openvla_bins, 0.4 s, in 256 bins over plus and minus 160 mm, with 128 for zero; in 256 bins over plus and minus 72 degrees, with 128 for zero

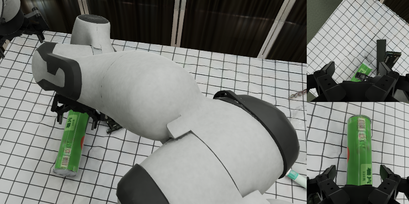R -220 63 862, -26 76 59, -96 -20 -17, 85. L -309 -131 698, -12 31 94, 87 -42 25, 85. Camera 864, 0 -51 -86

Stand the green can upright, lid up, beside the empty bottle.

120 147 143 128 128 128 255 128 128 128 128 128 128 255
